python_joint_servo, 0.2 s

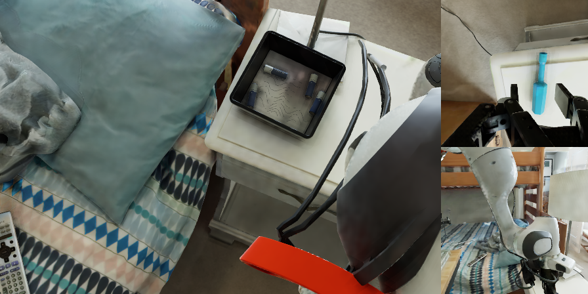R joints -27 42 9 -116 -44 157 31, 549 -177 240, 0 -18 -98, 17 97 -18, 46. Camera 135 13 1123, 38 15 -91, 36 -93 0
arm.servo_j([-0.479, 0.730, 0.152, -2.027, -0.772, 2.738, 0.540])
arm.gripper.move(0.046)

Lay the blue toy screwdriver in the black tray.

arm.servo_j([-0.565, 0.788, 0.265, -1.944, -0.658, 2.685, 0.412])
